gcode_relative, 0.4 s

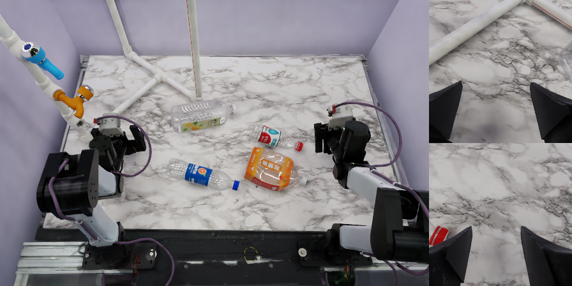R 351 -333 85, 89 -2 -45, 7 -98 19, 63. L 376 315 64, 97 -5 -24, -2 -99 16, 89. Camera -168 40 957, 49 -1 -87, -1 -100 0

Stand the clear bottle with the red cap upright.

T1 G91 G1 X-9.7 Y28.1 Z-0.8 A-2.5 B16.8 C29.6 S62.6
